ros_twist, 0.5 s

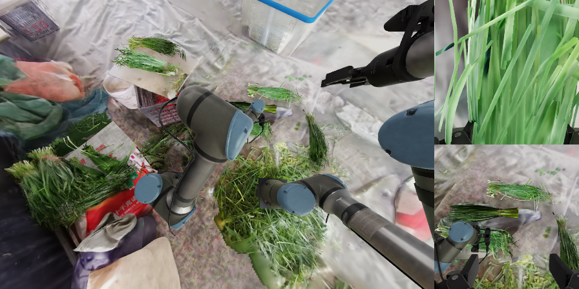R 376 -350 616, 47 2 -88, 4 -100 0, 88. L 455 -168 60, 0 0 -100, -100 -5 0, 84. Camera 51 9 946, 28 4 -96, 7 -100 -2

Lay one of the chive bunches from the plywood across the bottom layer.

right_twist: {linear: {x: 0.000, y: 0.000, z: 0.000}, angular: {x: 0.00, y: 0.00, z: 0.00}}
right_gripper: {position: 0.088}
left_twist: {linear: {x: 0.017, y: 0.039, z: 0.167}, angular: {x: -0.02, y: 0.00, z: 0.15}}
left_gripper: {position: 0.088}
